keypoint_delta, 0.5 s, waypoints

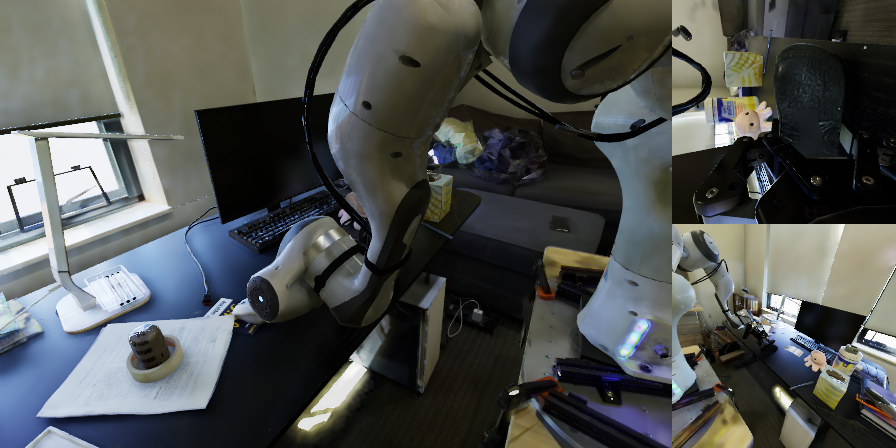R 33 438 675, 47 37 80, -14 93 -35, 67. Camera 499, -2 44 90, 100 5 0

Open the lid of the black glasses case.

R488496504494519489505446525
